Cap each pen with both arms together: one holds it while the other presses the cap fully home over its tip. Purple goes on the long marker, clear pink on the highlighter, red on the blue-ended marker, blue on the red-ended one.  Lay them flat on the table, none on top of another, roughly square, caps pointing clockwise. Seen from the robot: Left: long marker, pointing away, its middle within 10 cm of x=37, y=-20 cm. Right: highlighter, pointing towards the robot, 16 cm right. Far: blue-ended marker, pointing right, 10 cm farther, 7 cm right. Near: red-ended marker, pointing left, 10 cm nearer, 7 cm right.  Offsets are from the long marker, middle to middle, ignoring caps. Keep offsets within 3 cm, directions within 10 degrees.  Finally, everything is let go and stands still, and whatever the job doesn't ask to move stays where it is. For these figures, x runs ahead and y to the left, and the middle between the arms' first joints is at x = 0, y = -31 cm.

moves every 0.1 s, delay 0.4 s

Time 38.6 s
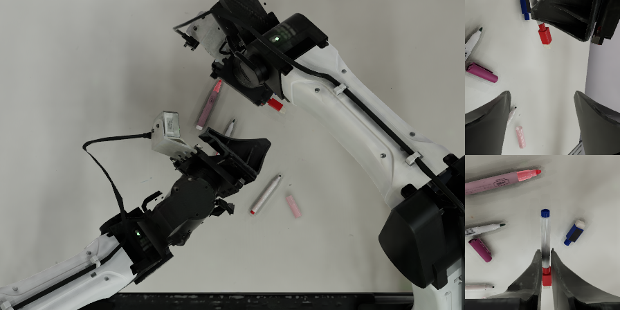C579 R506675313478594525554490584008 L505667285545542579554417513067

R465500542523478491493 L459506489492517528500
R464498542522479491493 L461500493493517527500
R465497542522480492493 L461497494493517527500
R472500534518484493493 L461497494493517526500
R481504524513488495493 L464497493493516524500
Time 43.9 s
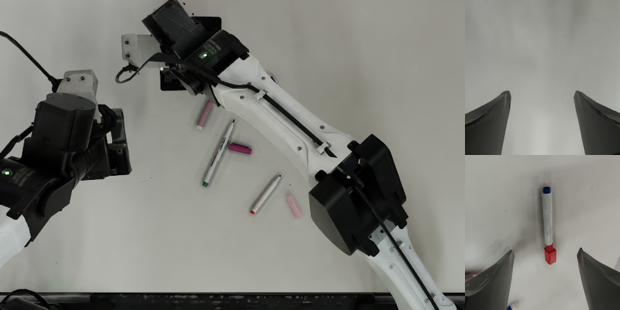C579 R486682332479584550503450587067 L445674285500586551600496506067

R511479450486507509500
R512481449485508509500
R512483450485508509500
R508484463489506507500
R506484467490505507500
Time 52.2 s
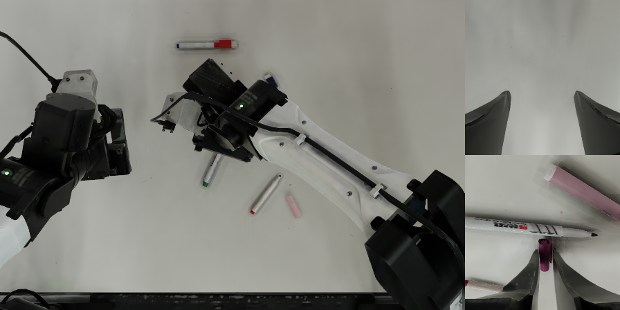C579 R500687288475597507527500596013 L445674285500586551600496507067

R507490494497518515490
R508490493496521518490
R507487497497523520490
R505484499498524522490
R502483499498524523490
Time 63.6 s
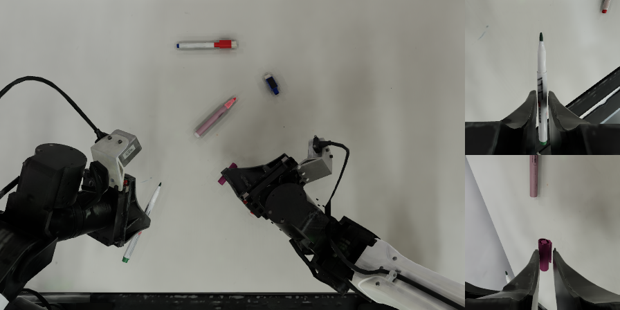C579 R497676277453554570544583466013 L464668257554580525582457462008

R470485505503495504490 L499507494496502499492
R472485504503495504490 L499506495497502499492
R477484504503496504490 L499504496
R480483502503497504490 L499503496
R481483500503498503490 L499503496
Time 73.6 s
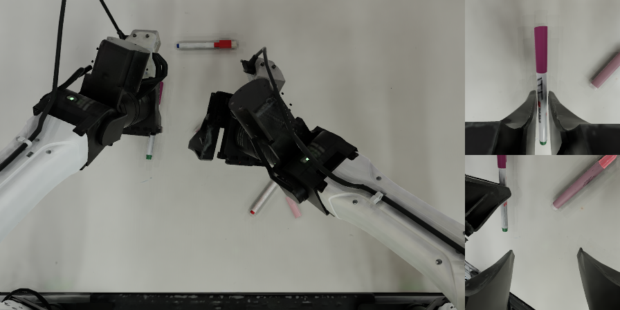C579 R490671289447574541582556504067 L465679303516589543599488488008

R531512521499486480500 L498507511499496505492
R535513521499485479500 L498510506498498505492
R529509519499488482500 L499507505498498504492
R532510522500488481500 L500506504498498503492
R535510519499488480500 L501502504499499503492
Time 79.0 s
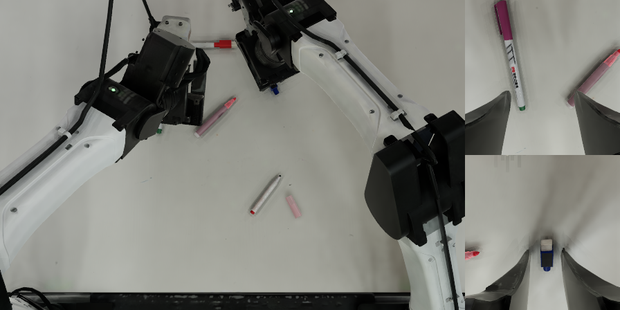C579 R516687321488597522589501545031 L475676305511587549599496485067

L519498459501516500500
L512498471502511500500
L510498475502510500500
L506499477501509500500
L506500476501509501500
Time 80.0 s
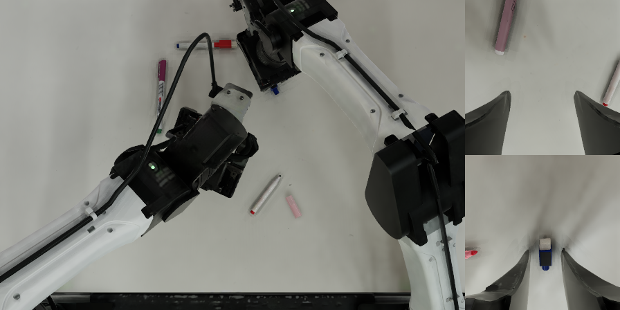C579 R516687321488597522589501545031 L492675280525587543590496456067

L495501488501504501500
L496501487501504501500
L498500487501505501500
L497500488501504501500
L495501491501503501500
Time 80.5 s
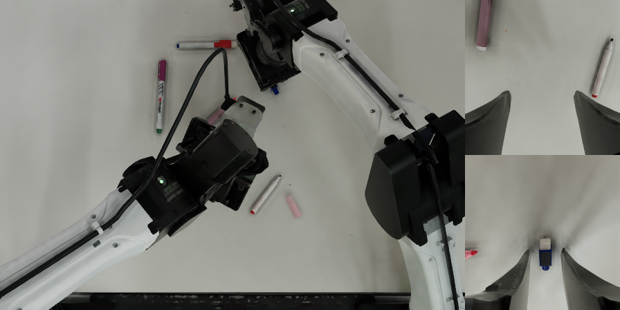C579 R516687321488597522589501545031 L494675276527587542587496452067

L493501493
L491501494
L491501495
L491501495
L493499496
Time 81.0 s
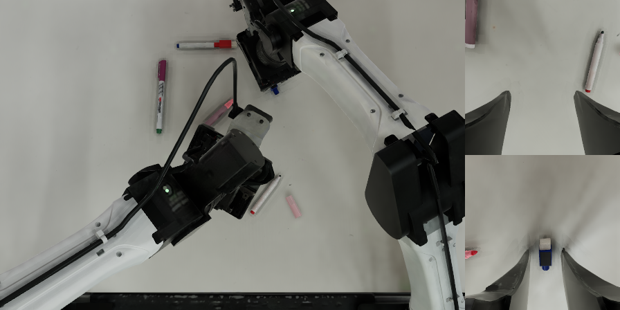C579 R516687321488597522589501545031 L496675273529587541586496449067

L497499499
hold
hold
hold
hold
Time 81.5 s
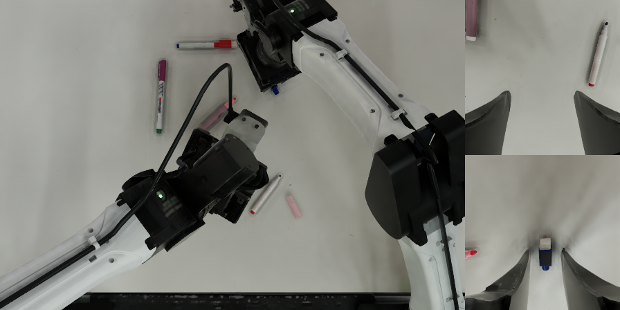C579 R516688321488597522589501545031 L494675272528587541585496448067

hold
hold
hold
hold
R500499501500500500470 L505501500500501500500
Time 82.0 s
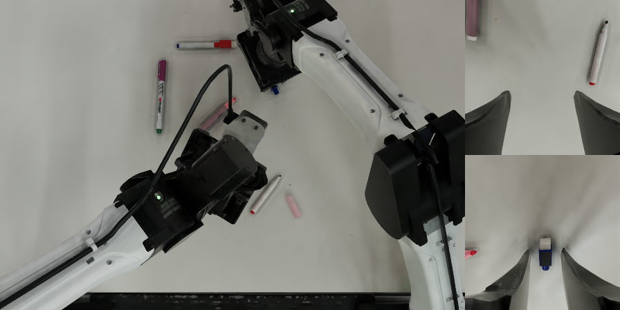C579 R516688321488597522589501545031 L494675272529587541585497447067

R500499501500500500469 L511502500
R500500501500500500481 L526503499500504500500
R500499501501500500489 L539503500499506500500
R500499501501500500489 L539501503500505500500
R499494501502500500489 L542497505500505498500
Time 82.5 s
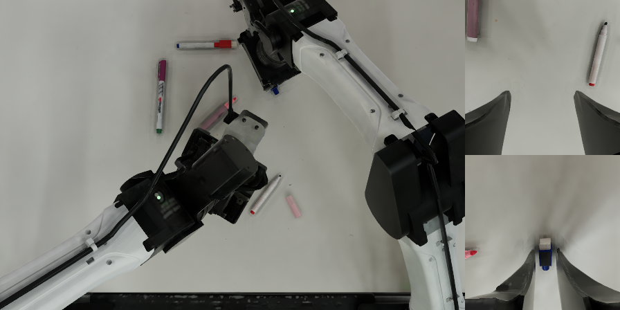C579 R516688321488597522589501545020 L494675272529586541585497447067

R500490502502500501490 L538496504500505498500
R499487503503500501490 L538497504500505499500
R500487503503501501490 L527499502499504499500
R498480503504500502490 L518500500
R499475505506500503490 L512499501
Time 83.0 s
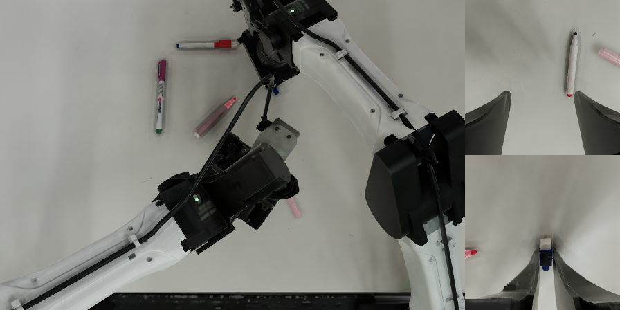C579 R516688321488597522589501545012 L505677270531587539580498441067

R498471505506500503490 L513498501499502500500
R498471505506500503490 L513498501
R498475505506500503490 L511499500
R499480504505500502490 L509499501
R498480504505500502490 L508499502
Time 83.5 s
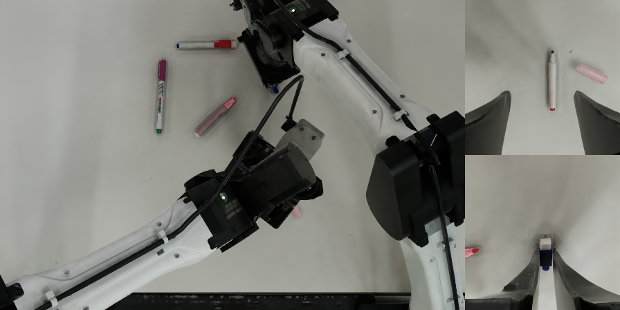C579 R516686321487597523589501545012 L513677271534586538578497438067

R498480504505500502490 L507499502
R499480504505500502490 L506499501
R499482504504501502490 L506499501
R499484504504501502490 L506499501
R499487503503500501490 L505499501
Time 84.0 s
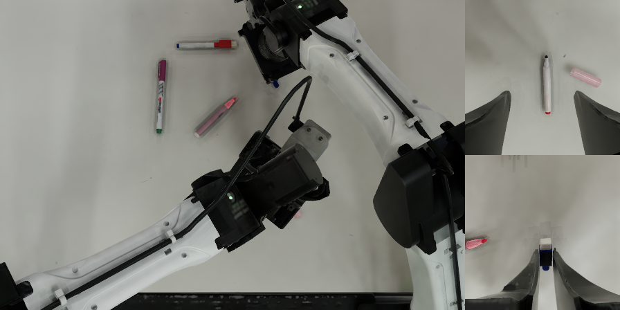C579 R516681322485595526589501545012 L515677271534586538577497437067

R499488503503500501490
R499488503503500501490 L499501498
R500488503503501501490 L499501498
R499488503503500501490
R500489503
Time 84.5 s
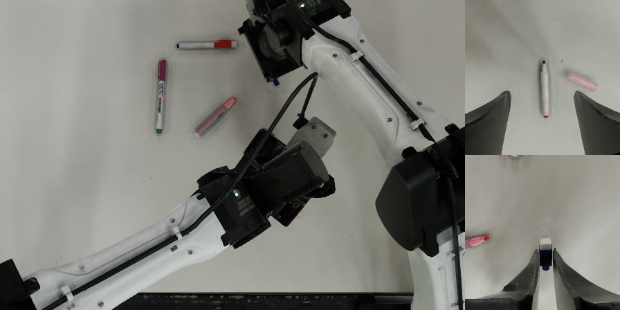C579 R516679322485595528589501545012 L517676272534586538577497437067

R500493502
R500498502
hold
hold
hold
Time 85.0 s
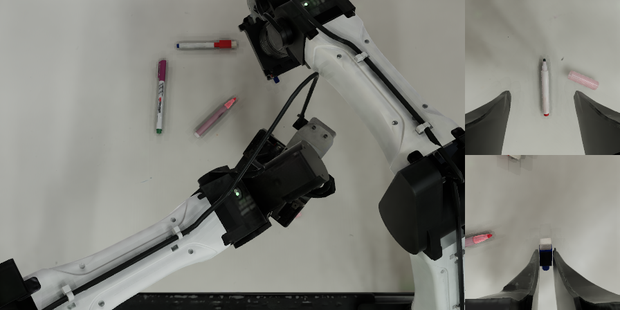C579 R516676322484594530589501545012 L516677271534587537577497437067

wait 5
R500502500
R500503500
R500503499
R500503499
R501504499
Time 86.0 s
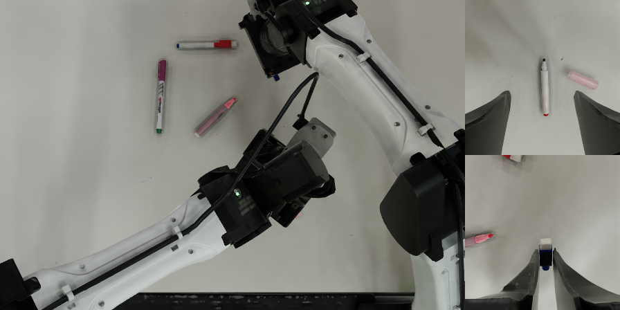C579 R516675323484594531589501545013 L516677271534587537577497437067

R501504499
R501503499
R500503499
R500503499 L501503496499498501460
R500503499 L501506492499497501460
R501503499 L500513491498497503470
R501503499 L498517492497497504500
R500503499 L495518496497497504500
R500503499 L494517498497496504500
R500503499 L494514499498497504500
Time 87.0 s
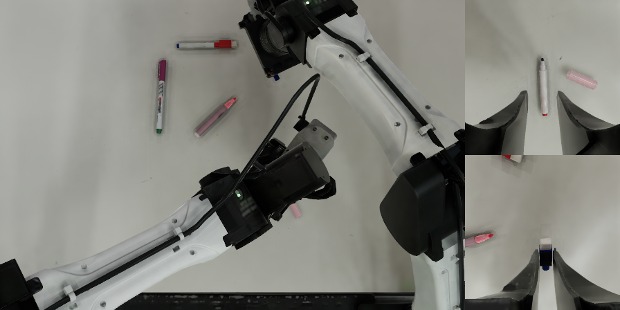C579 R515675323484594531589501545013 L517677270534587537577497436027

R501503500 L494513499498497504500
R501503499 L494514499498497504500
R500503499 L494512499498497503500
R500503499 L495510499499497503500
R500503499 L495510499499497503500
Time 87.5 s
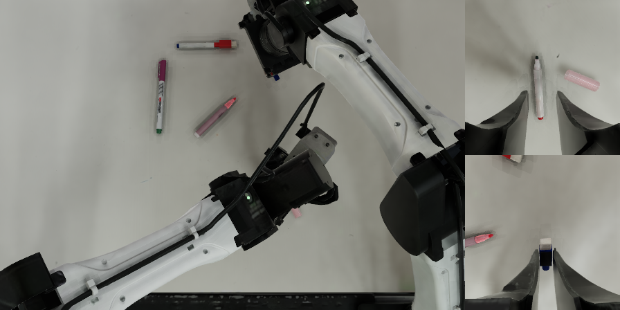C579 R515675323484594531589501545013 L517682268530589534577498436027

R501503500 L495508500499497503500
R500503499 L496507500499497502500
R500503500 L496504500500497501500
R500502499 L497501500500497501500
L497501500500497501500
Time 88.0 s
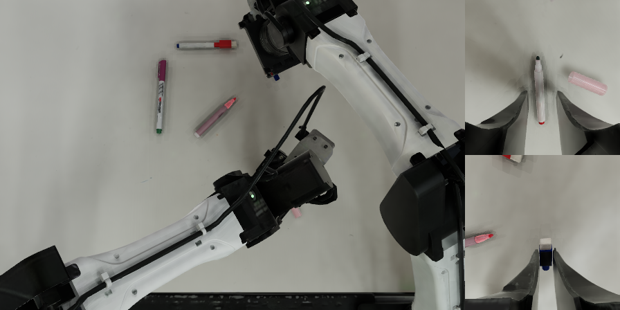C579 R516675323484594531589501545013 L516686268528590533577499436027

L497501500500497501500
L497501501
L497501501
L497501500
L497501500
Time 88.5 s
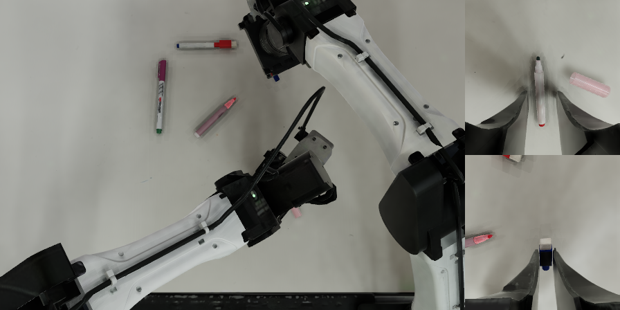C579 R516676323484594530589501545013 L516687268527591532577500437027

L497501499
L497501499
L498501499
L498501499
hold
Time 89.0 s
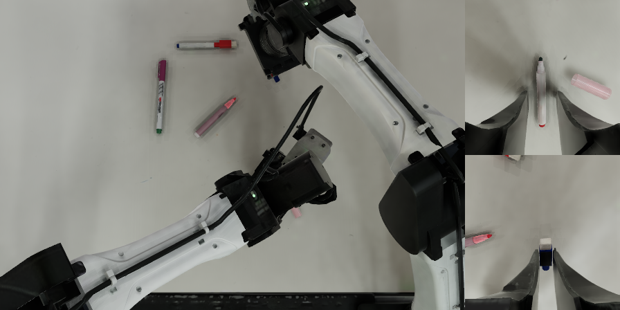C579 R516676323484594530589501545013 L516687268526591533579500439027

hold
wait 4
L500501500500500500473
L500501500500500500473
L500501500500500500484
L500501500500500500493
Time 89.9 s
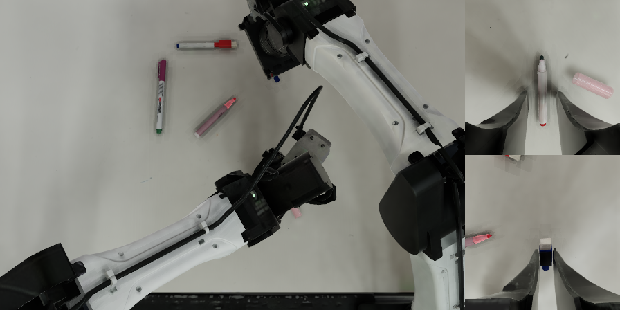C579 R516676323484594530589501545013 L515687268525591533579500439027

L500501500500500500493
L500501500500500500493
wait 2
L501495500500500499493
L501490501501500497493
L503479502503500495493
L505468503504500492493
L506461503505500490493
L506457503505500489493
L494464499502499488493
L481475495497499488493
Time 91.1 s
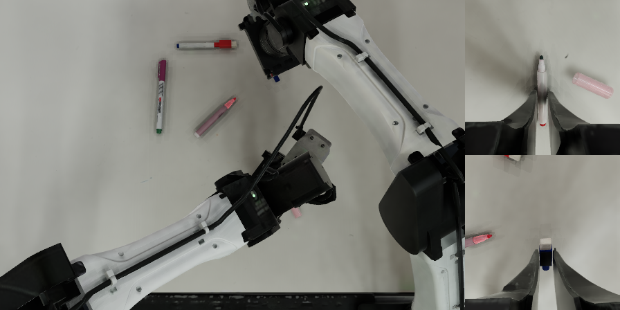C579 R516676323484594530589501545013 L515687268526591533579500439008

R498499498500502502490 L468483491493498486493
R496499496500503503490 L464483493491497483493
R494498494500504504490 L469480495491497480493
R489492491500507507490 L473479493491498478493
R483486488502511511490 L474479492491499477493
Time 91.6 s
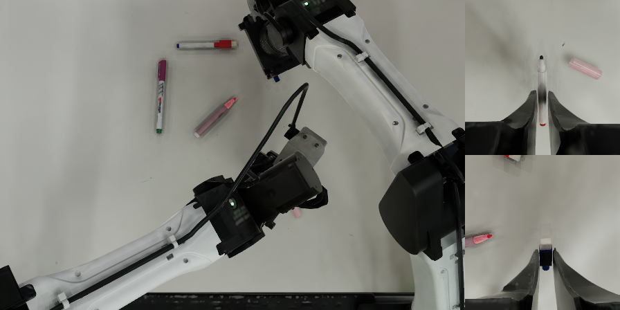C579 R516676323484594530589501545013 L513679267532588536579496439008

R479482485502512513490 L474482490491499478493
R474479483502514516490 L472482489490500478493
R471480484502515517490 L472482489491501478493
R471483484502516517490 L472483488491502479493
R471485482501516517490 L470484487492503479493
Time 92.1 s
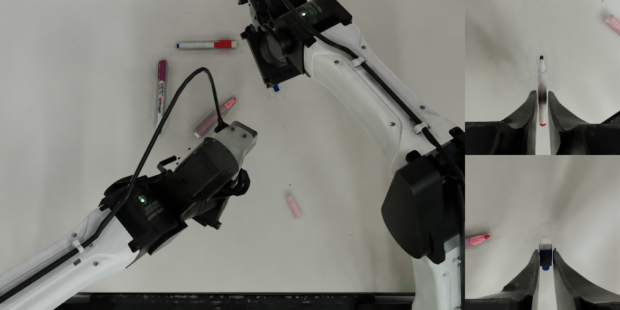C579 R516680319485595528592503540013 L493677264542587526582475448008

R470485483501516518490 L469484485491504479493
R471484484501516518490 L468486482490504480493
R468483482501518520490 L469487480490505481493
R466482479501521522490 L470488477490506481493
R463482476501522523490 L483489482493507484493
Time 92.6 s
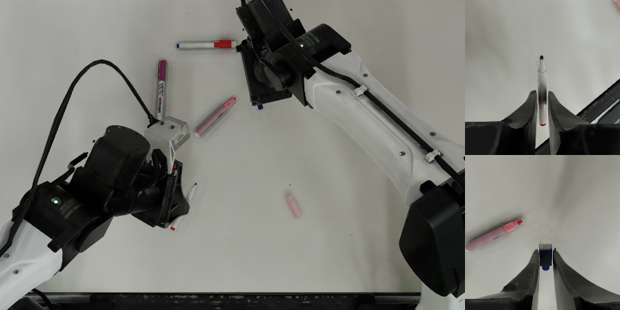C579 R509678310477592531595515526013 L478674262557580520579454460008

R460480475501523524490 L495490488495508487493
R459479478501524525490 L507490492498508490493
R461480480501525525490 L510491496498507492493
R463481481501526525490 L509490499500505493493
R464481482501526524490 L508489501501504494493
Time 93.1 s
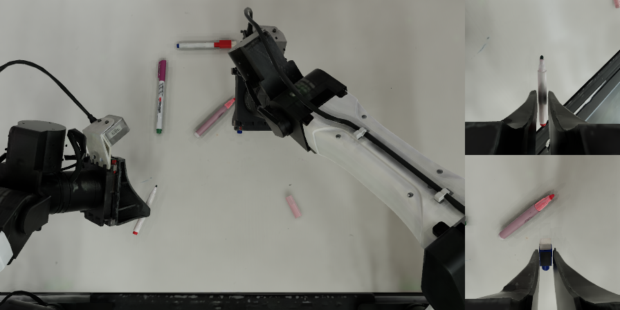C579 R500678299468588535595532506013 L463672261568572515573438471008

R465480484502526524490 L508487502502504494493
R468480487502524522490 L508487502502504494493
R474481493502521519490 L508487502502504494493
R479481497502519517490 L508487502502504494493
R482483500502517515490 L507488502502504494493
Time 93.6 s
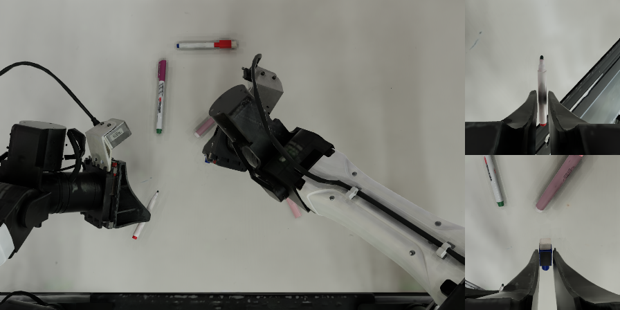C579 R488676286458580542584552484013 L464673259570571510570435471008

R485484499502515513490 L505491501502503496493
R488485500502511511490 L503495499501502498493
R490486501502509508490 L501499498
R492487501502507506490
R492488499502506505490
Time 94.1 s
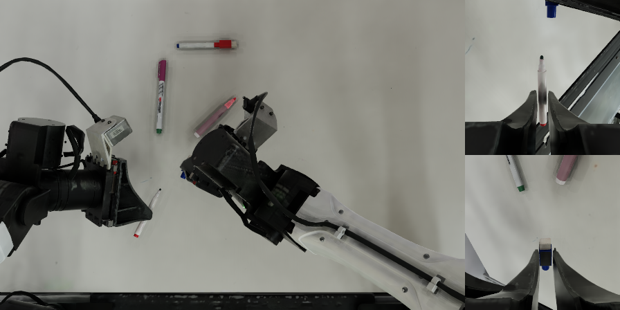C579 R480675279455574550570564469013 L465671260573568510567433468008

R493489499502504505490
R493489499502504504490
R494489499503504504490
R495489500503503504490
R496490501502503503490
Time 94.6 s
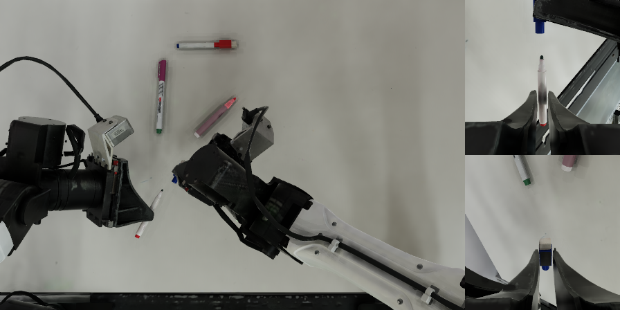C579 R478674277455572553565567465013 L466670259574567509565432467008

R498490504502503503490
R498490505502503503490
R498490505502503503490
R498490505502503503490
R498491504502503503490
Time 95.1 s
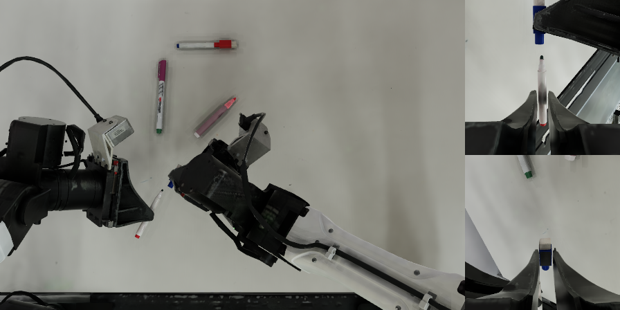C579 R476674275454571554564568465013 L466670259574567509565432467008

R498492503502502502490
R498495502
R498498500
R498500500
hold
hold
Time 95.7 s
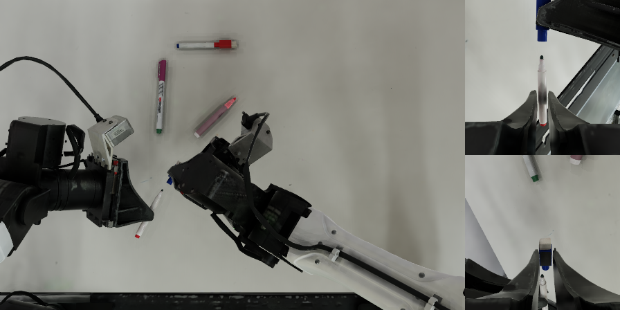C579 R476672276454569556562570464013 L466670259574566509565432467008

hold
R497500499500498500490
R496499498500497500490
R494499497500496500490
R492498496500495500490
R493499496500495500490
R493499497500495500490
R494498498500495500490
R494498499500496500490
R494498499500496500490
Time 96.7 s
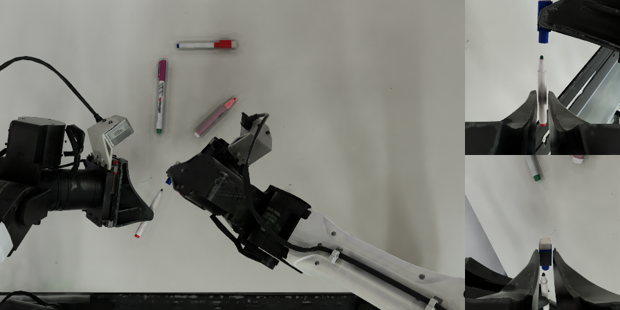C579 R476671276454568557561571464013 L466670260574567509565432467008

R494498499500496500490
R495499499500497500490
R497502499
R500504500
R500505500
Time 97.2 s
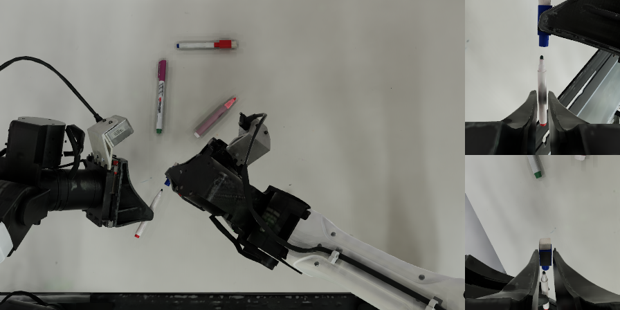C579 R475671276453568556562571466013 L466670260574567509565432467008

R501505500
R501504501
R501503501
hold
hold
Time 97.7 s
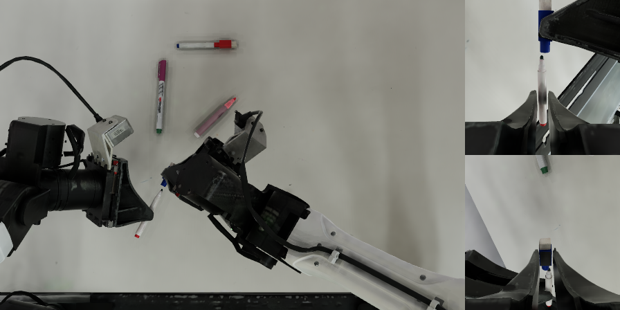C579 R474670276451568555562571467013 L466670260574567509565432467008

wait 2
R499500498500499500490
R498500496
R495500492500498500490
R493500488500497500490
R492500487500496500490
R493500488500497500490
R490499482497494502490 L501498507503499499493
R486499475495491503490 L501495513506499499493
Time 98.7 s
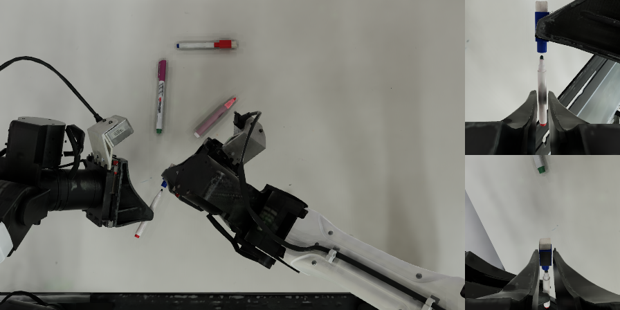C579 R474671275451568554563571468013 L466670260574567509565432467008

R483498468493488504490 L502493519509499498493
R480498462492486505490 L503491523512499498493
R478497457491483506490 L503489527513499498493
R478497457491484506490 L503489527514499498493
R478497454490483506490 L503487530515499498493
